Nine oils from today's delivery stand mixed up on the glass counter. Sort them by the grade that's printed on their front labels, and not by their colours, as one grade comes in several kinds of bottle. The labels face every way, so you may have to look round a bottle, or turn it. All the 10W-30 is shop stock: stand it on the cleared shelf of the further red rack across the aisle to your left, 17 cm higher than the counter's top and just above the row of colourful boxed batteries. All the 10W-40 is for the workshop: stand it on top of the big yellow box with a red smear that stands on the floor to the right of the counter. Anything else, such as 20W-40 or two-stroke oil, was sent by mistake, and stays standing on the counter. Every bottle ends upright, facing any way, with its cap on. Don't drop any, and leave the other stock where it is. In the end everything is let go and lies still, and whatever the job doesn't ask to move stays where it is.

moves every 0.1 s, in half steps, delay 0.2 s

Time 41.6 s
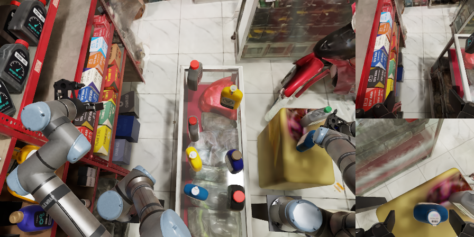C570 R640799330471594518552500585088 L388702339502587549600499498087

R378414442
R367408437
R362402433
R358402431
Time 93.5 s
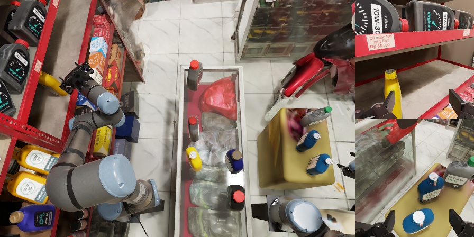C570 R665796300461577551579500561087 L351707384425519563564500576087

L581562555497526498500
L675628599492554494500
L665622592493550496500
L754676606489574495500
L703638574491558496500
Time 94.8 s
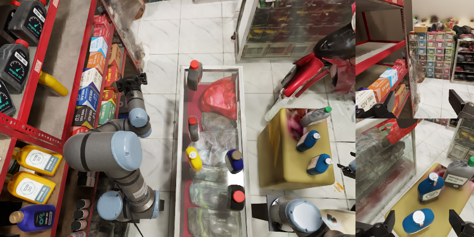C570 R665796300461577551579500561087 L412746403475528593597501525087

L688604451492550497500
L639578459494538498500
L589552471497524498500
L548530482498514499500
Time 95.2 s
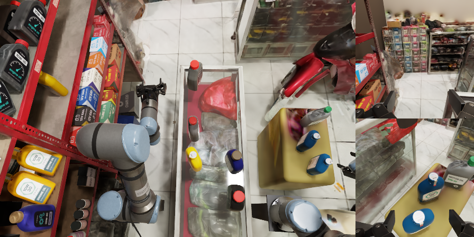C570 R665796300461577551579500561087 L440762398500532595600501500087

L523516491498506499500
L511510495
L504506498
L501504498
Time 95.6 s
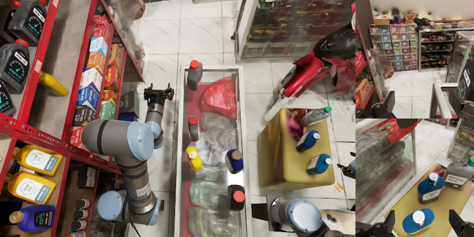C570 R665796300461577551579500561087 L446765396506533594600500494087

hold
hold
hold
hold
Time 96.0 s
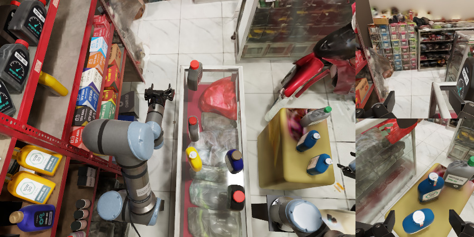C570 R665796300461577551579500561087 L446765395506533594600500494087

L570504514506516499500
L709512523516548498500
L706510523516546498500
L752514513518556498500
L688512504514542497500
L629508498509528497500
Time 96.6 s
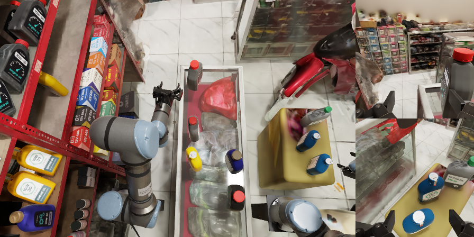C570 R665796300461577551579500561087 L466767398520528594598500479087

L574504497506518499500
L537502499503508499500
L519500501
L509498501
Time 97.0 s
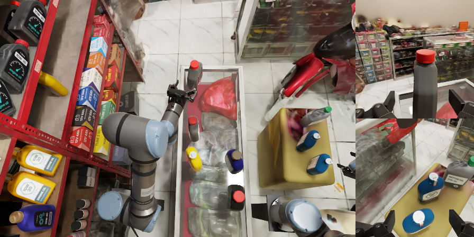C570 R665796300461577551579500561087 L481768398532525592595500467087

L504498501
hold
hold
hold
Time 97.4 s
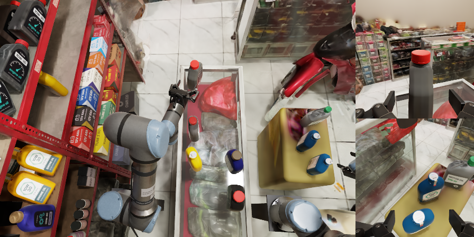C570 R665796300461577551579500561087 L482768398532525591594500467087

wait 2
L502504511500502500500
L508510520
L508510520
L513514528500504500500
L515516532500506500500
L513514528
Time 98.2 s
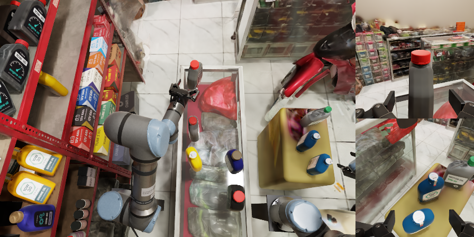C570 R665796300461577551579500561087 L483769400533524591594500466087

L512514532
L514516533
L511514529
L513516531
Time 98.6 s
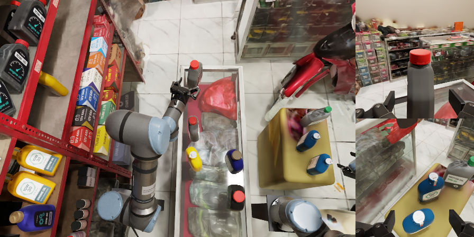C570 R665796300461577551579500561087 L485770403535524591593500464087

L513516531
L513514531
L513514528
L513514528
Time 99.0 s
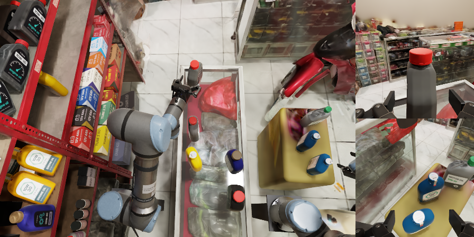C570 R665796300461577551579500561087 L486772407535524591593500464087

L512512525
L510512524
L509510518
L509508516
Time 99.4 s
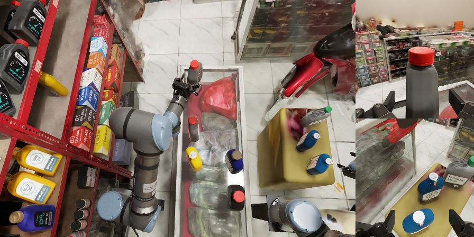C570 R665796300461577551579500561087 L487773410535524590593500464087

L507508514
L507508514
L507508514
L508508513
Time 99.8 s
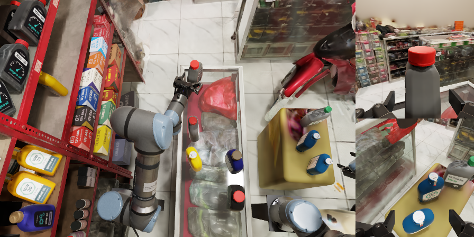C570 R665796300461577551579500561087 L488774412535524590593500464087

L508508513
L507508512
L506506509
L504506508
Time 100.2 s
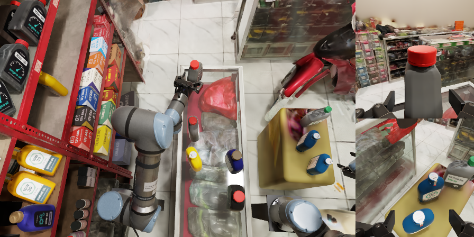C570 R665796300461577551579500561087 L489775414535524590593500464087

L506504506
L506504506
L506504506
L504506508
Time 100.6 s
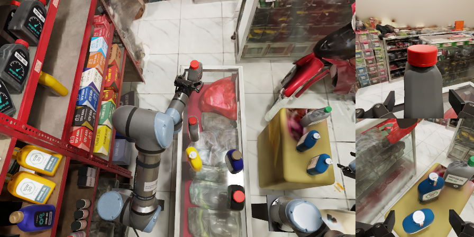C570 R665796300461577551579500561087 L489775415535524590593500464087

L504506508
L504506508
L504506508
L504504508
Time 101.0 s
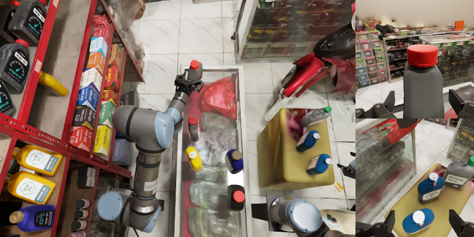C570 R665796300461577551579500561087 L489776416535524590593500464087

L506504506
L506504506
L504504505
L504504505500502500460
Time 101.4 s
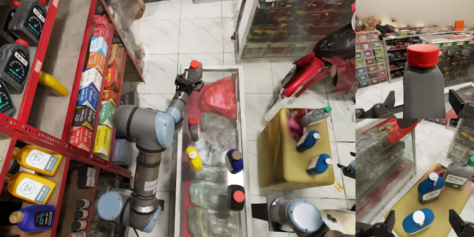C570 R665796300461577551579500561087 L490776417535524590593500464087

L503504502500502500460
L503502502500502500460
hold
L500502500500500500460
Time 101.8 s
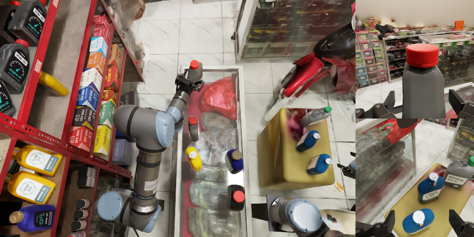C570 R665796300461577551579500561087 L490776417535524590593500464084

L500502500500500500460
L500502500500500500460
L500502500500500500460
L500502500500500500460
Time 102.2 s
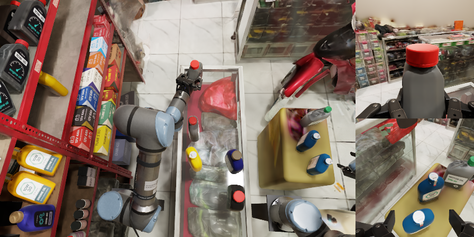C570 R665796300461577551579500561087 L490776417536524590593500463059

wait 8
L500482500
L500462500
L490422500500494500490
L482382502501488498490
L467350506504478498490
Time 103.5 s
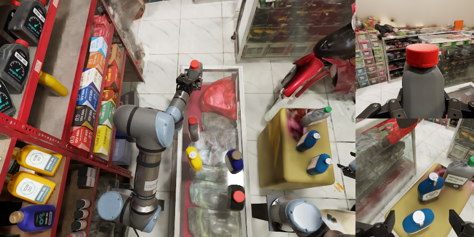C570 R665796300461577551579500561087 L490776417535525590593500463059

L457334507504472498490
L449326507504466498490
L459362504503472499490
L456360501503470499490
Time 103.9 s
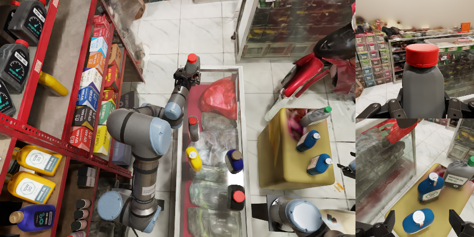C570 R665796300461577551579500561087 L487761418529525593596500470059

L454356503503470499490
L449342504506466499490
L445334506506464499490
L445330506506464499490
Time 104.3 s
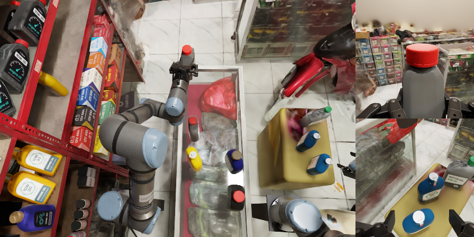C570 R665796300461577551579500561087 L480743419515524596599500485059

L452352504506468499490
L460372502504474498490
L474408499503482499490
L484438499503490499490
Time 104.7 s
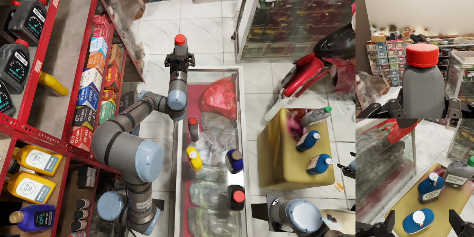C570 R665796300461577551579500561087 L474726420501523597600501499059

L492460497503494499490
L497474498
L499480497
L499484497
